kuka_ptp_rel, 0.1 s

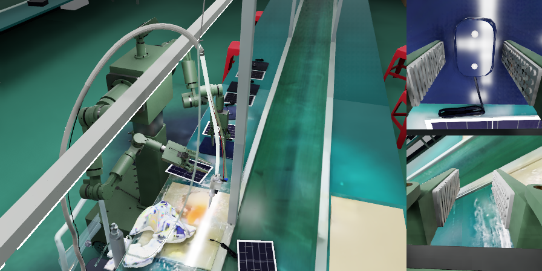R joints 106 -65 4 125 -48 -84 -72, 401 -200 126, 91 18 -37, -4 -87 -50, 34. L joints -110 -112 144 -98 -5 127 28, 358 132 23, 1 0 -100, -100 -3 -1, 58. Camera 865 -1539 1277, -28 78 -56, 94 34 0

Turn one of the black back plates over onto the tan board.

R: PTP_REL {A1 -0.85, A2 0.71, A3 -1.24, A4 -1.63, A5 -3.73, A6 1.51, A7 3.46}
R: GRIP(36.3)
L: PTP_REL {A1 0.06, A2 0.07, A3 0.01, A4 0.05, A5 0.00, A6 -0.17, A7 0.08}
L: GRIP(59.9)
